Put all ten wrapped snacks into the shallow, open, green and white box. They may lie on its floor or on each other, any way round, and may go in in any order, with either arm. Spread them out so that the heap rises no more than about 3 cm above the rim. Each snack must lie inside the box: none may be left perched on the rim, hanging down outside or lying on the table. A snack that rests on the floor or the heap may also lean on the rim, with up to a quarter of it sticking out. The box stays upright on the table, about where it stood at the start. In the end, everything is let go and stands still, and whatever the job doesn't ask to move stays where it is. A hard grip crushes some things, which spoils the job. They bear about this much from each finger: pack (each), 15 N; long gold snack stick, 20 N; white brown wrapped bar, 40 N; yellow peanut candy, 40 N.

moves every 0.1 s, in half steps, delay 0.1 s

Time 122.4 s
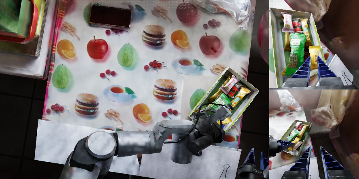C587 R605736208530559575593500463033e633647145 L582759230567573515556465425021e475681215

L501502498500500500518
L501502498500500500512
hold
hold
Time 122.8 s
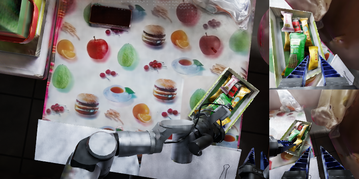C587 R605736208530559575593500463033e633647145 L582759230567573515556465425037e475681215

hold
L500480500
L496460502
L482450506
L466454506503498500500
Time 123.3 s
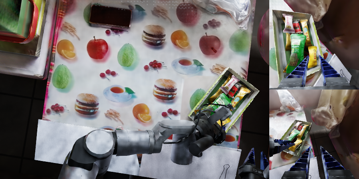C587 R605736208530559575593500463033e633647145 L580753230566573515556465425037e471680217

L448464506504496501500
L441470502504498501500
L434474504506496502500
L459480502
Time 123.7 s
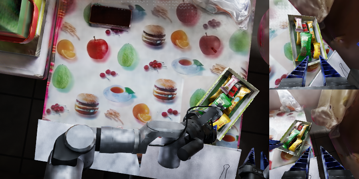C587 R605736208530559575593500463033e633647145 L568747232564574521559469426037e460679220

L457480501503498503500
L442476506505496504500
L433474509506494502500
L456482502
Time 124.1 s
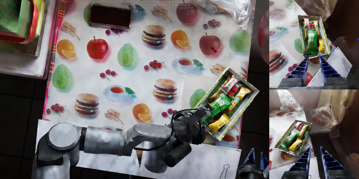C587 R605736208530559575593500463033e633647145 L557743233562574525562473427037e450678221

L455482501504498501500
L441476505507496504500e447500489
L434476507507494504500e442498485
L456482502
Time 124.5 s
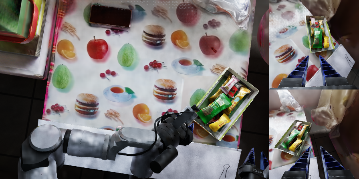C587 R605736208530559575593500463033e633647145 L545740234560575530565477427037e440676220

L463484503502498501500
L465484504503498503500
L468486504
L475488502503498500500
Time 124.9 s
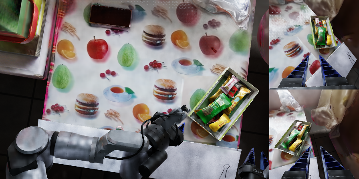C587 R605736208530559575593500463033e633647145 L538737235558575532566479428037e433675219

L477490502e479502490
L480492502502498501500
L485494503
L490494502
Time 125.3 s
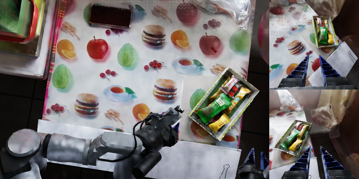C587 R605736208530559575593500463033e633647145 L534736235558575533567480428037e430674218

L490496502503498500500
L490494502
L489496501
L490496502
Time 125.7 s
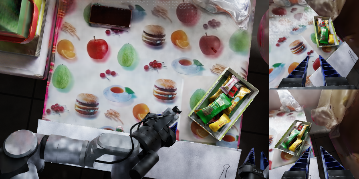C587 R605736208530559575593500463033e633647145 L532735236557574535567481429037e428674217

L494496500
hold
hold
hold
